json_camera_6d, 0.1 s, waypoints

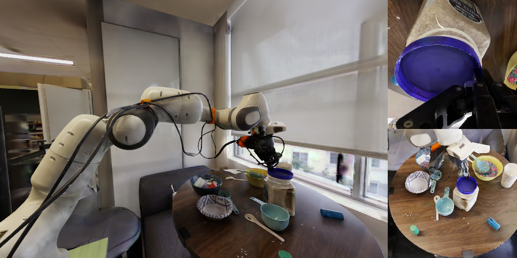R 349 175 623, 33 92 20, -36 -7 93, 4. Camera 403, -2 -100 -8
{"arm": {"position": [0.349, 0.175, 0.623], "rotation": [-0.873, 0.374, -0.312, -0.362, -0.069, 0.930], "gripper": 0.004}}

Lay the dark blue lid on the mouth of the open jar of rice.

{"arm": {"position": [0.351, 0.179, 0.627], "rotation": [-0.864, 0.391, -0.316, -0.368, -0.064, 0.928], "gripper": 0.000}}
